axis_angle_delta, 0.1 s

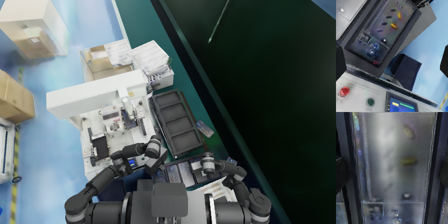R 232 -222 75, -11 -2 -99, -27 96 1, 86. L 211 65 183, -38 0 -93, -74 60 30, 86. Camera 60 12 1284, 46 -1 -89, 0 -100 1

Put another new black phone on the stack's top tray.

left position: 0.0 0.0 0.0
